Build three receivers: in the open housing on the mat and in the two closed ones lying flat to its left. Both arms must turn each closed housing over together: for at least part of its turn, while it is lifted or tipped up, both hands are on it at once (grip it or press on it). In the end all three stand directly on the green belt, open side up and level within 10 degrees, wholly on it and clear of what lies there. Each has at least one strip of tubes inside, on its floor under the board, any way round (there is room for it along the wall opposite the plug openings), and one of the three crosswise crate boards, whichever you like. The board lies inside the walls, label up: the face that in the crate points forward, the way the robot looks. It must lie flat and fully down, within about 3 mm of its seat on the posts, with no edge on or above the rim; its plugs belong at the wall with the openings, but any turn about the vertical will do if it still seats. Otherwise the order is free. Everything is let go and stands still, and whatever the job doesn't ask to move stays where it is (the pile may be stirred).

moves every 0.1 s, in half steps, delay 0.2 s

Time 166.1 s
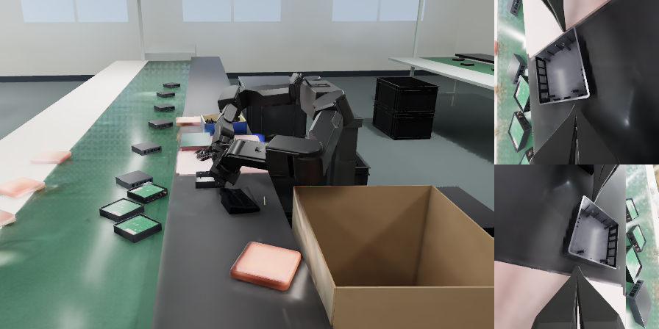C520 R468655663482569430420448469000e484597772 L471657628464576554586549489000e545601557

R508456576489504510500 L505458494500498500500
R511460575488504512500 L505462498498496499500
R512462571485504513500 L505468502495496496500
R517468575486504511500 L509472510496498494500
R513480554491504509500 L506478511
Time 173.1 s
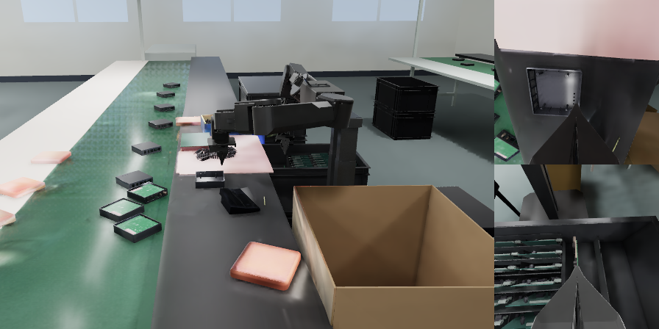C520 R555694819501570429400501499000e554585830 L475645647498599514599500514000e515573578

R492528503
R501520507
R502514510501498498500
R500514509
R498516505
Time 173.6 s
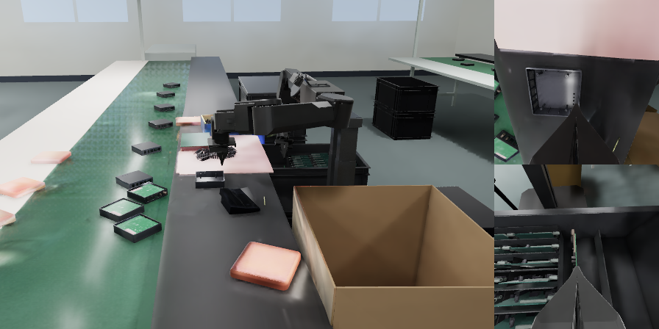C520 R553700821500571429400499499000e550592830 L476646647498599514599500514000e515573578

R498516504
R500512504
R501506503
hold
hold
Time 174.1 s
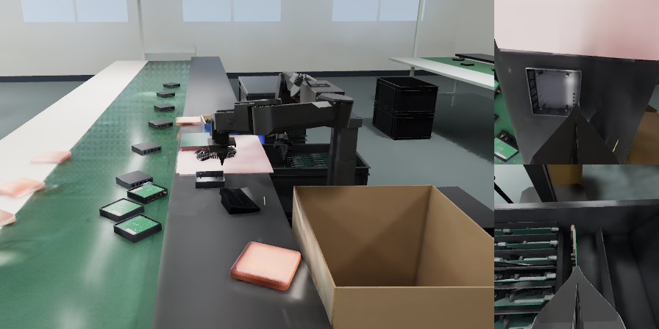C520 R552703822501570429400499498000e548595829 L476646647498599514599500514000e515573578

hold
R500518496501500498528 L505522498500506500526
R502534490501500498528 L510538498500512500526
R504534486500498500522 L512540497499510497520
R503526488 L510540498
R502520496 L503532499
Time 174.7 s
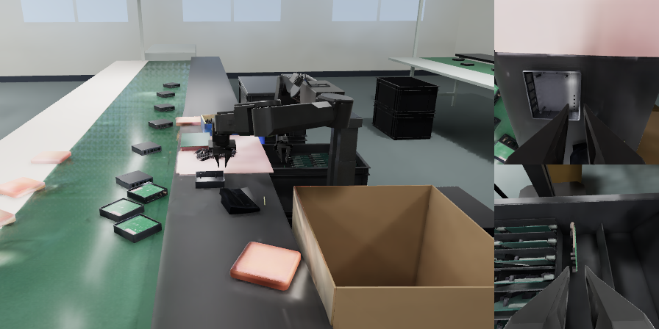C520 R553708819501570429400500498027e546599828 L477650647498599514600501509025e515574578

R501520498 L503530497
R501516494 L503524497501502498500
R500512496 L499520497
R501510498 L497520497
R501512498 L497522497
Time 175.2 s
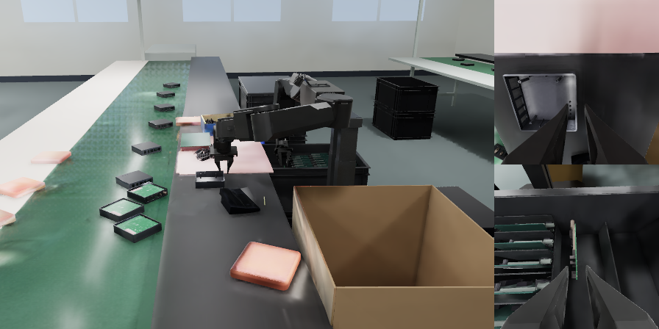C520 R553712818501570429400499498027e544604827 L478655647499599515600500507025e514578578

R500514496 L499522497
R501516494e506514501 L499522497
R499510497e508506501 L497516497
R494502499 L496510498
R487498501 L496506498
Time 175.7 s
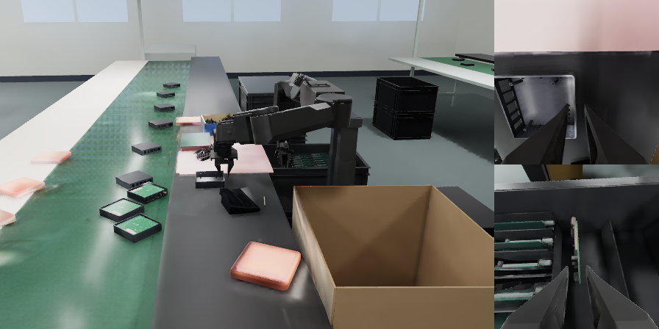C520 R555715817501571429400501499027e544606827 L478658647499599515600500506025e514579578

R489498500 L496506498
R489498500 L496506498
R489498500 L496506498
R491498500 L497506501
R493498501 L499504502
R496498500
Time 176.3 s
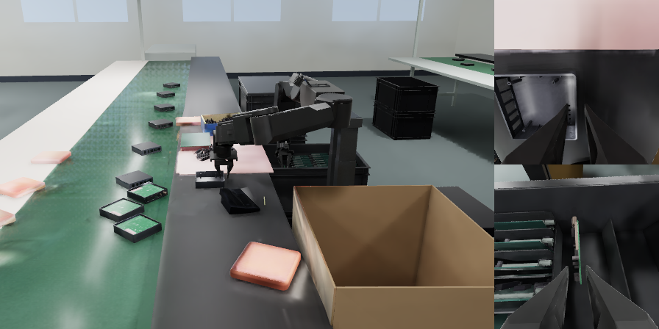C520 R554715817501571429400500498027e545606827 L477659646499599515600500507025e514580578

R496500500
hold
hold
R499500502500500500473 L500500500500500500475
R500500500500500500473 L500500500500500500475
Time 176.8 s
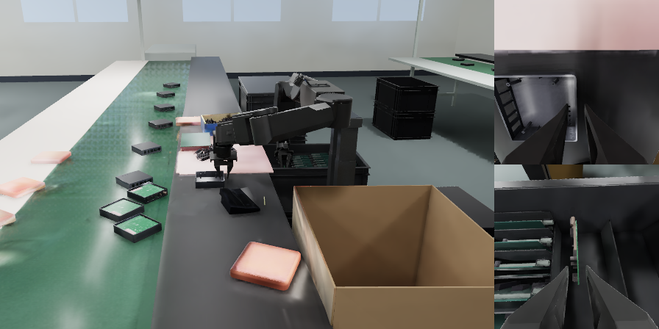C520 R553715817501571429400500498027e545606827 L477659646499599515600500507025e513580579

R499500502500500500486 L500500500500500500487
hold
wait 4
R500470500 L497486503500488500498
R501440498 L491472505500476500498
R497440497 L499470508500484500498
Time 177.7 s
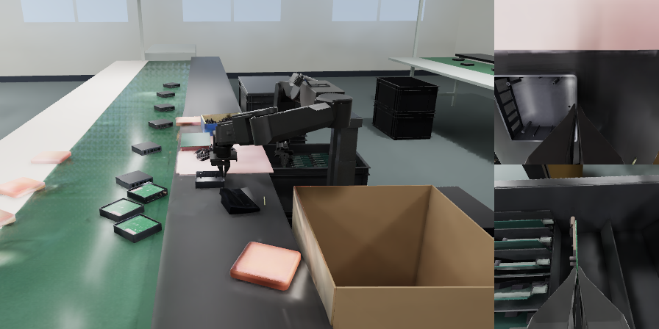C520 R553715818503571430400501497002e546604828 L476659646498599514599500511002e513580579

R503436499 L498476510501484503498
R505434489 L494480515501476503498
R496446479 L498484514502484501498
R498438490 L501484518502484501498
R505432489 L498486519502474501498
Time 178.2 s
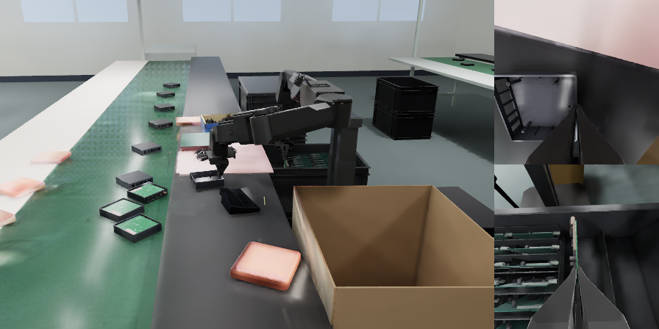C520 R552699819501572430400499498002e551590829 L473657646496599512595500532002e513580579

R499442488 L503488519503484499498
R498440490 L504490519503486499498
R501434483497502503499 L499490517502476501498
R493438477495504506499 L505492518503482499498
R502464490 L506494520503482497498
